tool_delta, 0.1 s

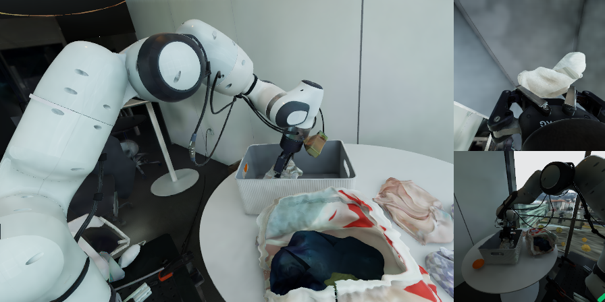R 123 450 752, -31 93 21, -56 0 -83, 87. Camera 556, -8 40 92, 98 20 0

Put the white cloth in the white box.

R502501502500500500501
